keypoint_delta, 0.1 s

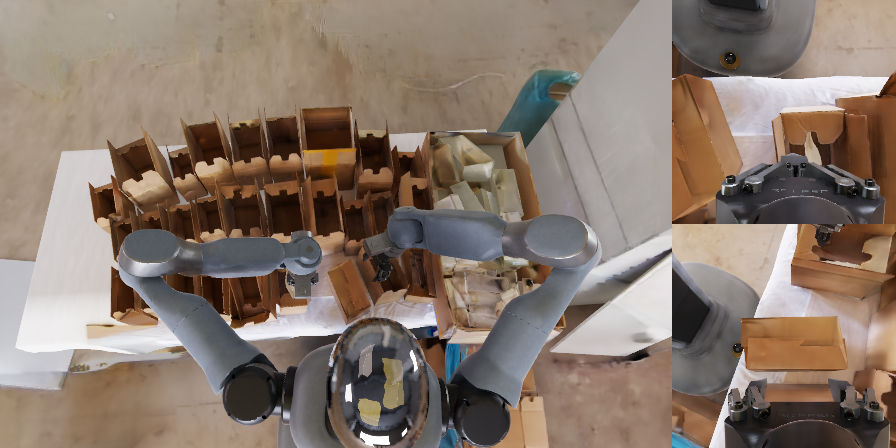R 104 1198 354, -24 97 -9, -38 0 93, 67. L -104 1251 315, -7 100 -2, -100 -7 -4, 0. Camera 1440, 0 92 39, 100 0 0

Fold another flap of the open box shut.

R500500500498500504502500496 L530496518479494496478498496
